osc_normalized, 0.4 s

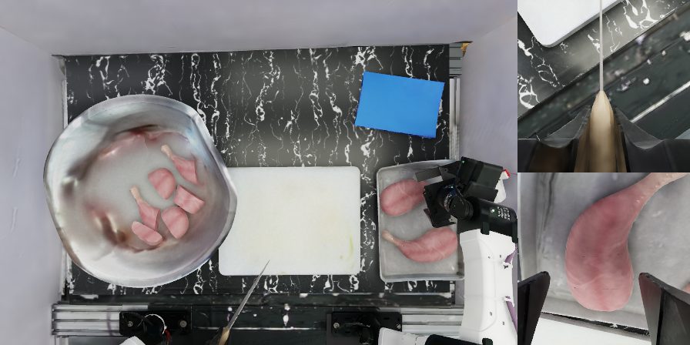R 384 -433 74, 10 -31 -95, -94 -34 2, 88. L 26 92 105, 65 -42 -64, -54 -84 0, 20. Camera 455 0 852, -2 1 -100, 0 -100 -1

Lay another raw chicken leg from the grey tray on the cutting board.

[-0.010, -0.001, -0.144, 0.005, 0.007, -0.005, -1.00, 0.000, 0.000, 0.000, 0.000, 0.000, 0.000, 1.00]
